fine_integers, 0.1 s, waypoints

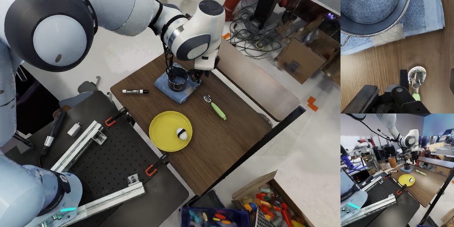R 673 31 91, 7 -1 -100, 100 -7 7, 45. Camera 245 -275 821, 27 33 -91, 77 -64 0
67285,3085,9063,22549,21037,629,4541

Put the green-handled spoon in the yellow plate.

66051,-1725,8071,22621,20854,848,4559
